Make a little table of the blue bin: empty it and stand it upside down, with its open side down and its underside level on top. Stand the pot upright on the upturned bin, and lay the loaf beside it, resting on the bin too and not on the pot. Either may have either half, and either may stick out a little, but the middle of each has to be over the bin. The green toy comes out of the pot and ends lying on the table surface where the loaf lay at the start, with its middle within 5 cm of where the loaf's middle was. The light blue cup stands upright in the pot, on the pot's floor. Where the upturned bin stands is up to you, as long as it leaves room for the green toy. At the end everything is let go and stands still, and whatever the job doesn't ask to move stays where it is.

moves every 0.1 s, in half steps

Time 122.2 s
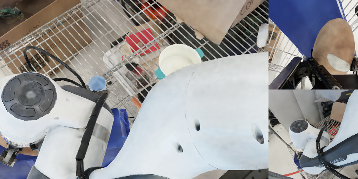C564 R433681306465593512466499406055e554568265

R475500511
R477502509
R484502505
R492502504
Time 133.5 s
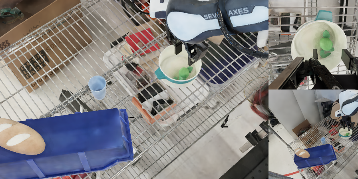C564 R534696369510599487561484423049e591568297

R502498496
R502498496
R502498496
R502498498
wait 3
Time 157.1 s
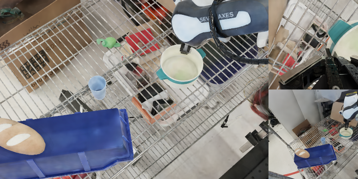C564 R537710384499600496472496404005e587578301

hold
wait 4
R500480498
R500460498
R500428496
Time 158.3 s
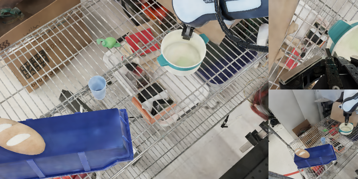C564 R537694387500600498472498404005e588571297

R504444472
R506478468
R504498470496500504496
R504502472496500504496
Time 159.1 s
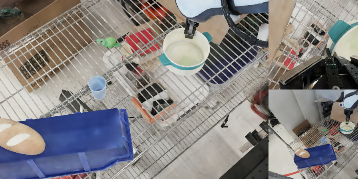C564 R538689384500600496472496404005e590566295

R498496498
hold
R498504502
R498504502
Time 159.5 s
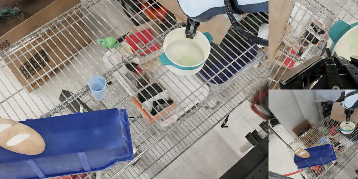C564 R538689383499600496471496404005e590565294

R498504504
R498502504
R498502504
R498502504
R498502504
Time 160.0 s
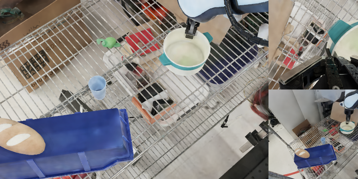C564 R538689383499600496471496404005e590565294

R498502504
R498502504
R498502504
R498502504
R498502504
R498502504
R498502504
R481490487
R464476470
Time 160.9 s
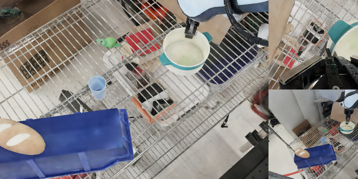C564 R537689383498600496472496404005e590565294

R447462451
R437450438
R438440428
R462448434498506496496
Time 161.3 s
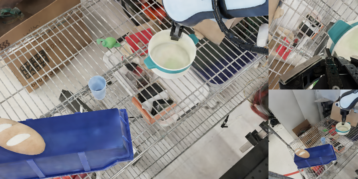C564 R525684378496600497474496403005e587563292

R470450428496506494496
R474450424496506494496
R468446420496506494496
R478454431498506494496
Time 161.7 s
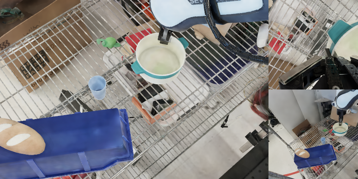C564 R518678371496600497475496403005e586559288

R474454426498508492496
R470456422498508492496
R465456416496506492496
R476462429498506494496
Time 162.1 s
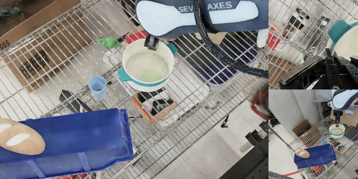C564 R509673363496600496474496403005e584556284

R474466428498506494496
R472468426498506494496
R464468420498506492496
R474472430498506492496
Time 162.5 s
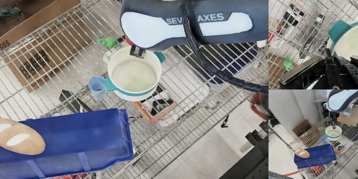C564 R501670355496600496475495403005e581554280

R470476428498506492496
R470478426498508492496
R462480422500508492496
R476482435500506492496
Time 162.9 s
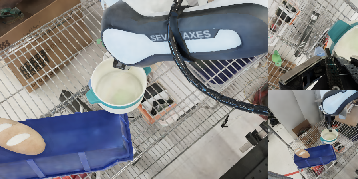C564 R493668346496600495474495404005e579553278

R472484434500506492496
R470486432500506492496
R464488428500506492496
R473488440502506492496
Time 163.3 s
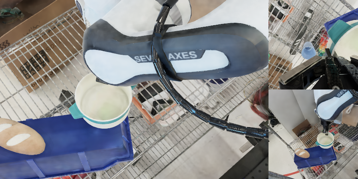C564 R484668337496600495474494404005e576553275

R473498442502506492496
R475504451502506492496
R474510455502506492496
R476514461502506492496
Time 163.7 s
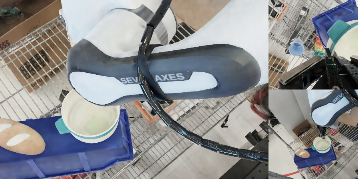C564 R478668329496600494474493404005e573554273

R487522475502504492496
R495528490504504492496
R502530502504504494496
R504528508506506494496
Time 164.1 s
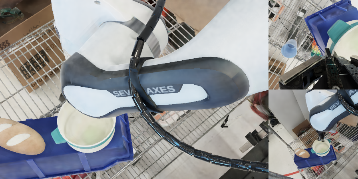C564 R477672325497600493474492404005e571555273

R503524510506506494496
R503522510506504494496
R503520510508504494496
R501520510508504494496
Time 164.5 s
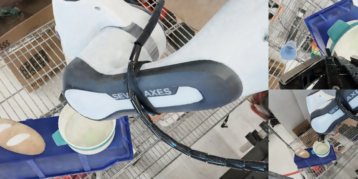C564 R477675325498600492473492404005e571557274

R504514508508504496496
R504510508508504496496
R504504508508504494496
R506502508506504494496
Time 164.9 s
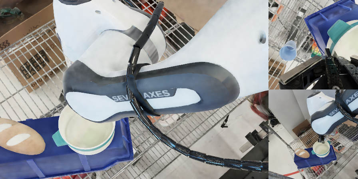C564 R476677325497600493473492404005e570557274

R506500508506504494496
R506500508506504494496
R506500506506504494496
R504500502504502496496
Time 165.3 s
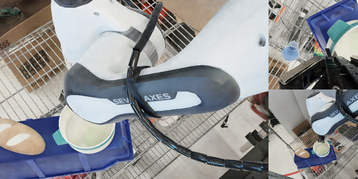C564 R477677326499600495472495404005e570557274

hold
hold
hold
hold
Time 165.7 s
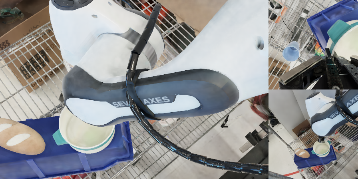C564 R477677326499600496472496404005e570557274

hold
hold
hold
R502500498500500500522
R502500498500500500522
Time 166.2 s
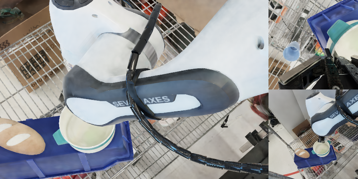C564 R477677327499600496471496404011e570557274

R502500498500500500520
R502500498500500500510
hold
hold
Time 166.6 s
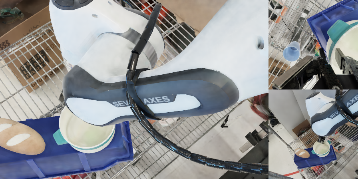C564 R477677327499600496471496404026e570557274

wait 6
R502474498
R502446498
R501448524
R499456548496500500500
R496494568494500502500
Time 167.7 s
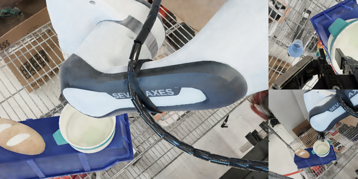C564 R477670329500600497471497404026e571556273

R495532582492500504500
R489562586490498503500
R483580585490498505500
R477584583490498505500
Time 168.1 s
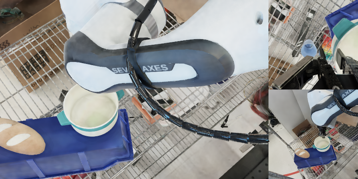C564 R479676340500600496469496405026e569562279

R476576579490498505500
R475556561490498505500
R475546553492496506500
R475538547492496506500
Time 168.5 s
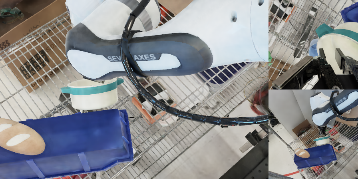C564 R478684349500600494469494405026e566572284

R480534543492496506500
R482532539492498506500
R484530535492498506500
R486528529494498506500
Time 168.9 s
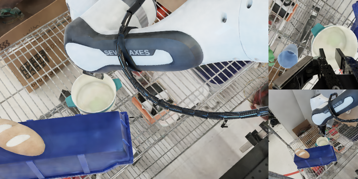C564 R477687353500600493469494405026e565578287

R487524525494496506500
R487522523494496506500
R489522523494496506500
R489522523494498506500
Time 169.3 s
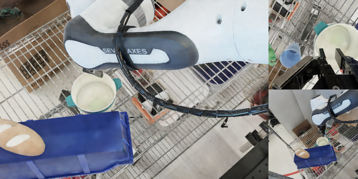C564 R477689356500600493469493405026e564582288

R491518518494498506500
R491516514494498506500
R491512510494496506500
R494508508494496506500
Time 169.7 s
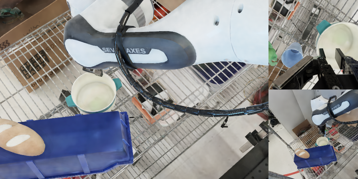C564 R476691357499600493469493405026e564584288

R494508506494496506500
R494508506494498506500
R494508506494498506500
R496508504494500504500
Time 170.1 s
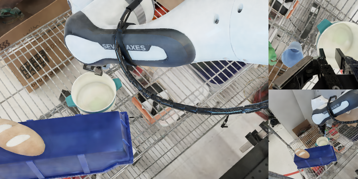C564 R476691358498600491470491405026e564585289

R496504502
R496502498
R494498496
R496496496
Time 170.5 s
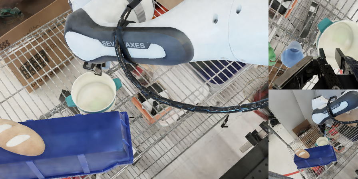C564 R475692358497599490470489405026e564587289

R500496496
hold
hold
R504500500
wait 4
R501500510506492498500
R503500522512482499500
R504500538518472497500
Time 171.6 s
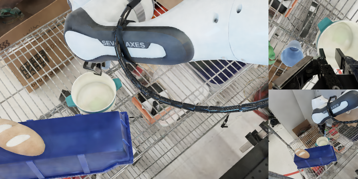C564 R476692358497599490474490404026e564587290

R503500550524468495500
R501500554526468497500
R497500546522476497500
R498502542520478497500
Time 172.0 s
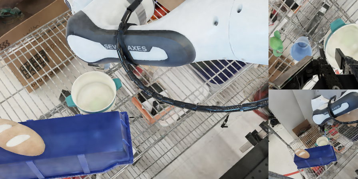C564 R477691363499600497486497401026e564587290

R496504538518480497500
R494504540520480497500
R492504540520480499500
R492504540520480499500
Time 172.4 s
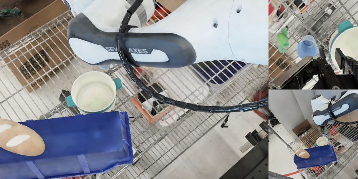C564 R477691366500600502493502400026e564587290

R494506540520480497500
R494506532516484497500
R493506526514488499500
R491504522512492499500
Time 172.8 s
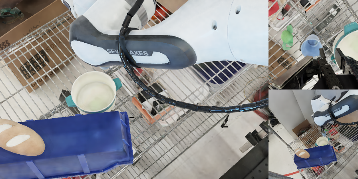C564 R477691368500600505498505400026e564587290

R491504520512494499500
R491504520510494499500
R491504518510494499500
R491504516508496500500
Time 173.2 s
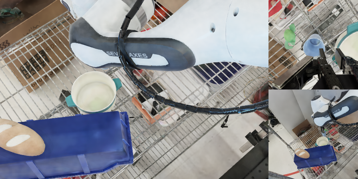C564 R477691369500600507500507400026e563588289

R493504512506496500500
R498502508
hold
hold
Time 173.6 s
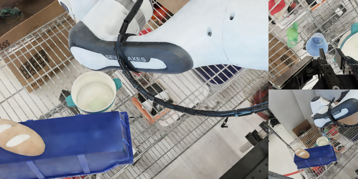C564 R476692371500600510502510400026e562589289

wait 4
R500520500
R500540502
R500538502
R498544506
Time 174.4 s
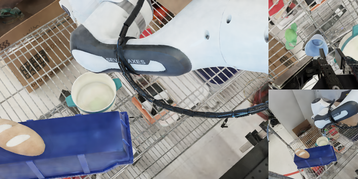C564 R476696371500600509502509400026e562591289

R498542508
R496538508
R496534508
R496524508
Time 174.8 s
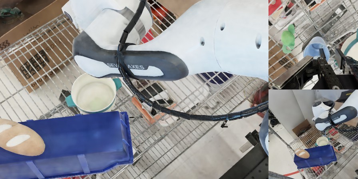C564 R477701371500600509502509400026e562595290

R496518508
R496516508
R496516506
R496520506
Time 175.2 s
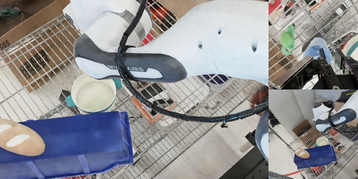C564 R477704371500600509502509400026e561598290

R496520506
R496514506
R496508504
R496504504
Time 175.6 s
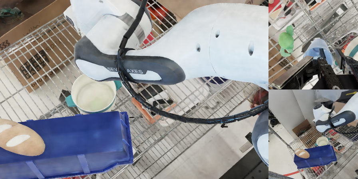C564 R476706372500600509502509400026e561600291

R498500504
hold
hold
hold
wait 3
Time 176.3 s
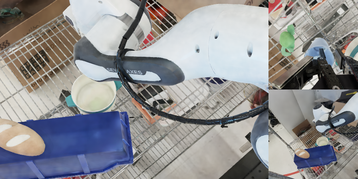C564 R476706372500600509502509400026e561600290

R500500500500502500473
R500500500500502500473
R500500500500502500477
R500500498500502500488
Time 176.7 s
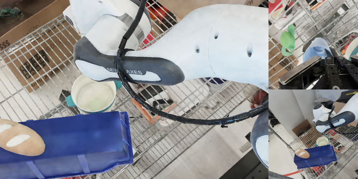C564 R476706372500600510502510400005e561600290

R500500498500502500495
R500500498500502500495
R500500498500502500495
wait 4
R502480498
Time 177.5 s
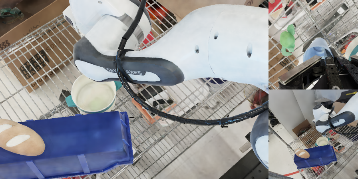C564 R476706372500600510501510400005e561600290

R502458498
R504424496
R506394494
R513374487
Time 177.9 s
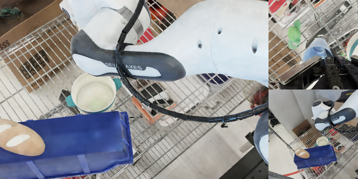C564 R474698374498599512501512401005e561596290

R521368479494500496495
R524402473492500496495
R524440471492500496495
R524476469490500495495
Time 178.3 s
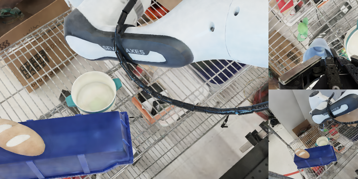C564 R474684375499599514501514401005e562588289

R522496471490500495495
R520500473490500497495
R517494477492500498495
R513490481492500500495
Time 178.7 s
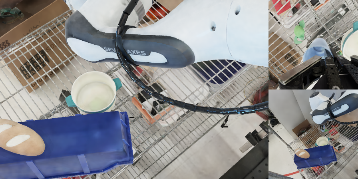C564 R476685373500599512501512401005e563586289

R509486486
R505488490
R500494494
hold
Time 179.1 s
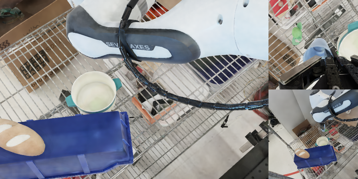C564 R477683371500600509500509400005e564584289

R498506500
R498506502
R498504504
R496502506
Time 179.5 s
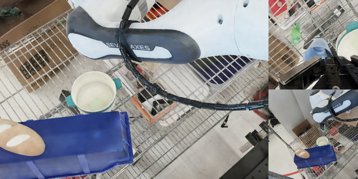C564 R477683371500600509501509400005e564584288

R496502506
R496502506
R496502506
R496502506
R496502506
R496502506
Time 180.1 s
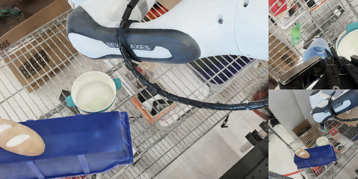C564 R477683371500600509501509400005e564584289

R496502506
R496502506
R496502506
R496502506
R496502504
R498502502
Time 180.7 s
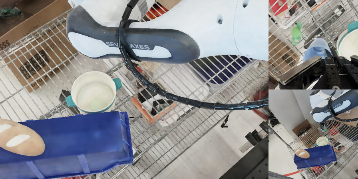C564 R477683371500600509501509400005e564584289

hold
hold
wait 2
R501478482502490498495
R500458464502480498495
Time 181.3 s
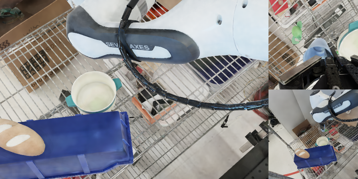C564 R476683372499600510503510401005e564583288

R504426434502466498495
R509398406500456498495
R520378389500448496495
R531368380500444494495
